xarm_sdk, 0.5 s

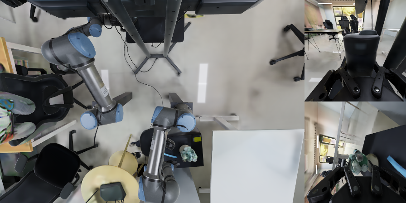R -546 -310 667, 3 -94 -35, -28 33 -90, 58. L 677 65 730, 1 -96 -28, -100 -2 4, 83. Camera 278 -151 1840, -19 7 -98, 0 -100 -7
right.set_servo_cartesian([-546.2, -309.8, 666.8, -111.0, -14.4, -172.8])
right.set_gripper_position(564)
left.set_servo_cartesian([676.6, 65.0, 730.1, 171.9, -73.5, -81.1])
left.set_gripper_position(803)

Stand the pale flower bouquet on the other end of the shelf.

right.set_servo_cartesian([-545.2, -364.5, 642.9, -111.0, -13.8, -172.2])
right.set_gripper_position(566)
left.set_servo_cartesian([676.2, 102.0, 733.9, 171.7, -73.5, -80.9])
left.set_gripper_position(850)
